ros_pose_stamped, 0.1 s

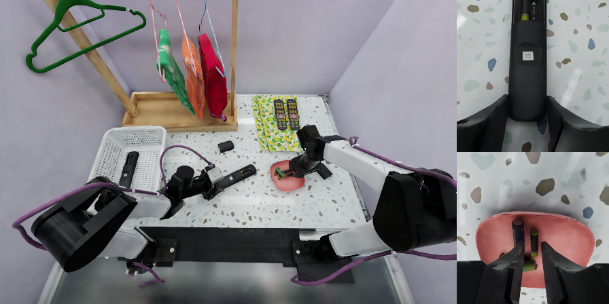R 295 -255 33, 11 -18 -98, -94 -34 -4, 19. L 242 65 21, 41 -80 -45, -88 -47 4, 46. Camera 29 26 703, 47 0 -88, 1 -100 0
right_pose: {position: {x: 0.2946, y: -0.2545, z: 0.0332}, orientation: {x: 0.813, y: -0.573, z: 0.094, w: 0.041}}
right_gripper: {position: 0.0190}
left_pose: {position: {x: 0.2417, y: 0.0647, z: 0.0208}, orientation: {x: 0.735, y: -0.430, z: 0.442, w: 0.283}}
left_gripper: {position: 0.0465}

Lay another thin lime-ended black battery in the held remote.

right_pose: {position: {x: 0.2937, y: -0.2554, z: 0.0273}, orientation: {x: 0.814, y: -0.572, z: 0.089, w: 0.051}}
right_gripper: {position: 0.0183}
left_pose: {position: {x: 0.2420, y: 0.0647, z: 0.0209}, orientation: {x: 0.735, y: -0.429, z: 0.442, w: 0.283}}
left_gripper: {position: 0.0003}
